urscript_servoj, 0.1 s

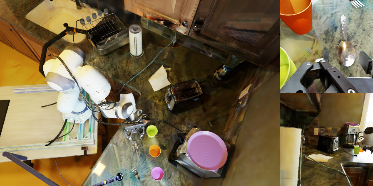R joints -9 2 -14 -151 -95 145 -37, 395 -259 55, 14 -69 -71, -98 -19 -2, 57. Camera 375 -519 1281, 5 45 -89, 100 -7 2
servoj([-0.1542, 0.0401, -0.2473, -2.6376, -1.6574, 2.5339, -0.6466])
rq_move(89)

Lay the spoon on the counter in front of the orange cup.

servoj([-0.1190, -0.2052, -0.2079, -2.7565, -1.4563, 2.4308, -0.8550])
rq_move(91)
